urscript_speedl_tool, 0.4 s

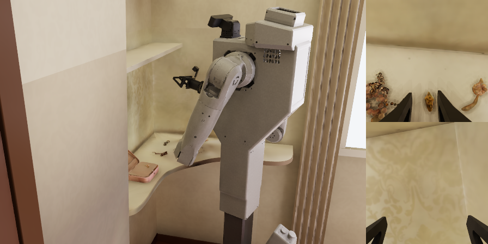R -31 471 2051, -88 -26 39, 34 20 92, 90. L 85 854 2077, -1 67 74, 99 11 -9, 28. Camera 891, 0 34 94, 100 0 0

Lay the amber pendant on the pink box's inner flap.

speedl(in_tool([0.000, 0.000, 0.000, 0.00, 0.00, 0.00]), a=5) # right
rq_move(2) # right
speedl(in_tool([-0.007, -0.001, 0.004, -0.01, 0.00, 0.00]), a=5) # left
rq_move(176) # left
